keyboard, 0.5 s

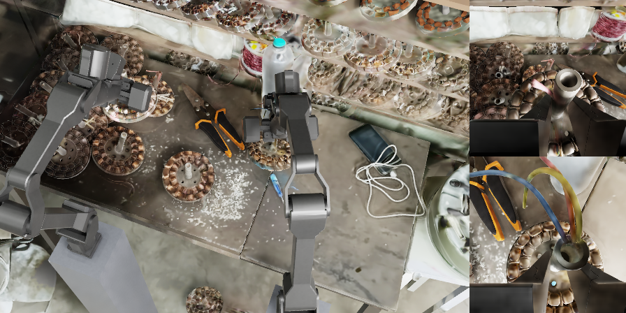R 107 1197 785, -12 94 32, 99 10 10, 12. L -258 1045 831, 26 67 70, 93 1 -36, 13. Camera 1313, 0 86 52, 100 0 0

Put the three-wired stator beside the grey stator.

R> r6 x12 L> x13
